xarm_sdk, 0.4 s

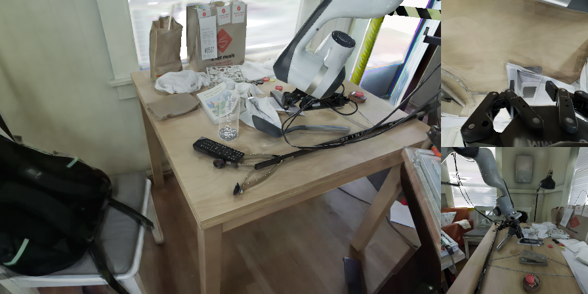R 422 -464 27, 23 -41 -88, 88 48 0, 60. Camera 476 466 557, 18 -75 -63, -97 -25 2
arm.set_servo_cartesian([421.9, -464.3, 27.0, -180.0, 28.2, 118.9])
arm.set_gripper_position(578)

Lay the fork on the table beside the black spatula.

arm.set_servo_cartesian([461.3, -458.0, 78.0, -179.7, 18.9, 122.4])
arm.set_gripper_position(572)
